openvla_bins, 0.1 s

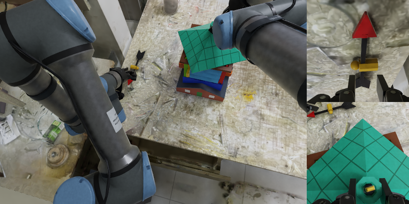R 209 -257 682, -31 11 95, 55 -79 27, 27. L -117 -155 987, 28 -35 89, -94 -27 19, 26. Camera 885, -13 -40 -91

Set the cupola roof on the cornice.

128 128 129 128 128 128 0 128 128 128 128 128 128 76
